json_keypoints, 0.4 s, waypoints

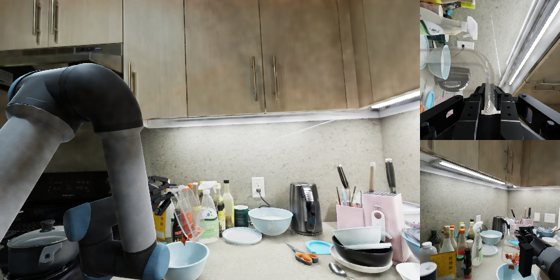R 487 182 289, 98 -17 13, -12 11 99, 8. Camera -33 -301 395, 84 53 8, 54 -84 -4
{"arm": {"points": [369.8, 202.0, 273.4, 488.6, 180.2, 275.4, 485.4, 183.2, 303.1]}}

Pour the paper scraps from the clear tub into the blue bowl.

{"arm": {"points": [335.2, 217.7, 237.9, 449.8, 198.4, 269.6, 443.6, 202.7, 288.2]}}
